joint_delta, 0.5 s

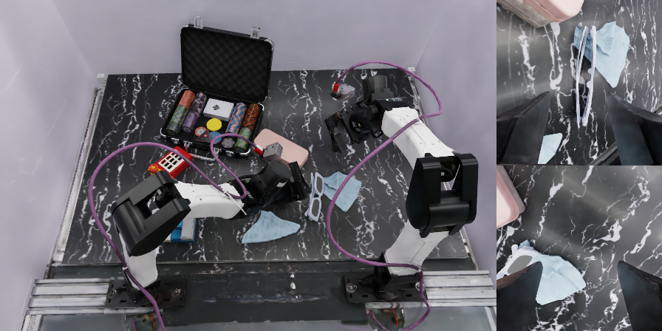R joints 4 99 76 -39 -15 -22, 391 -245 117, 43 28 -86, 52 -86 -2, 87. L joints -58 105 55 13 -10 -59, 258 -99 70, 57 -57 -60, -11 -77 62, 63. Camera -180 29 965, 50 1 -86, -2 -100 -2

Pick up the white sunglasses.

R466471491508493492501 L486549556501484489469
